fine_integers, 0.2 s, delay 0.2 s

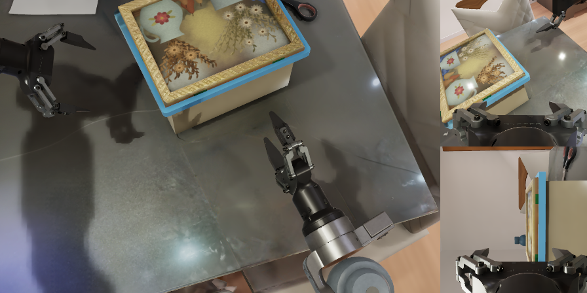R 543 40 203, 87 49 0, 0 1 -100, 103. L 592 329 229, 17 -67 -72, -97 0 -24, 102. Camera 174 93 1028, 37 2 -93, 6 -100 0
54270,3987,20258,-14049,8231,-8157,10308,59238,32935,22946,17677,-19417,9415,10193

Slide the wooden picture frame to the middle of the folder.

done
